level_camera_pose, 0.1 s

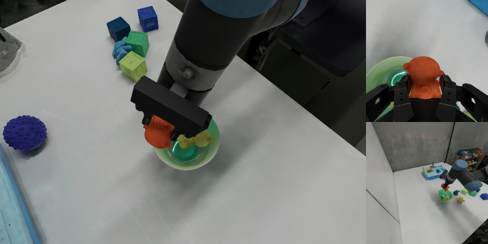R -37 378 180, -33 94 -11, -87 -26 41, 44. Camera 533, 1 89 45, 100 -1 0
R491594295467594489413474541044

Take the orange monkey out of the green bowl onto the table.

R471593300484598509404482524004
